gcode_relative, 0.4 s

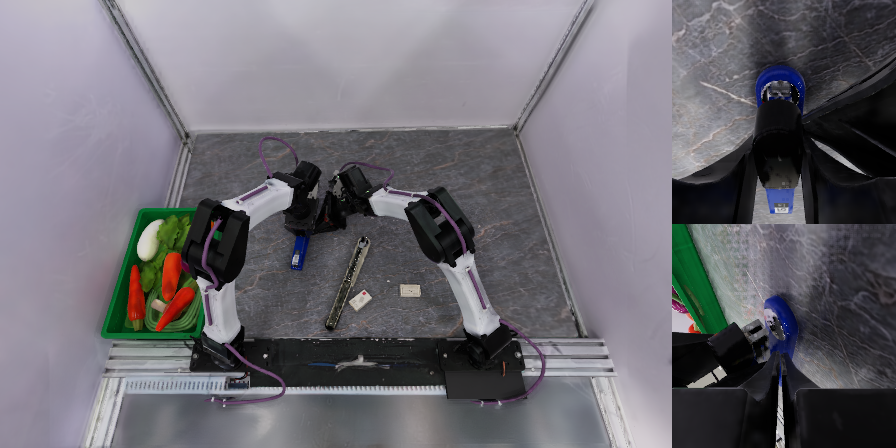R 354 112 22, 1 81 -58, -5 -58 -81, 0. L 342 141 32, 24 -3 -97, -17 -99 -1, 27. Camera -162 16 963, 49 3 -87, 0 -100 -3

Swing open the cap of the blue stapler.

T1 G91 G1 X0.5 Y4.0 Z-8.8
T2 G91 G1 X0.0 Y0.0 Z0.0 A0.0 B0.0 C0.0 S0.0
